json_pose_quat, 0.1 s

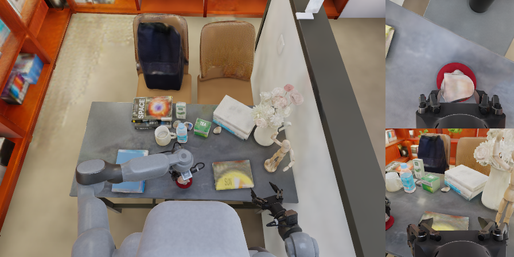R 302 -326 235, 80 23 -55, 28 -96 0, 89. L 393 22 36, 0 0 -100, -42 91 0, 65. Camera 45 -37 1296, 45 1 -89, 1 -100 0
{"right": {"position": [0.302, -0.326, 0.235], "rotation": [0.064, -0.873, -0.124, -0.467], "gripper": 0.089}, "left": {"position": [0.393, 0.022, 0.036], "rotation": [0.000, 0.216, -0.976, -0.001], "gripper": 0.065}}

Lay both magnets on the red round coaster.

{"left": {"position": [0.392, 0.021, 0.029], "rotation": [0.002, 0.215, -0.977, 0.000], "gripper": 0.023}}
